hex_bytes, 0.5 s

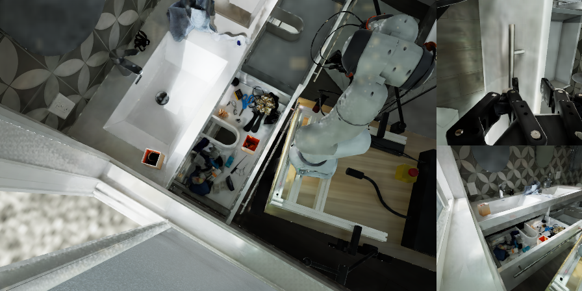R 533 1240 659, -50 83 27, -72 -56 40, 36. Camera 1194, 0 98 21, 100 0 0

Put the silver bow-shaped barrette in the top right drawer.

A639E88CF9737967D6989
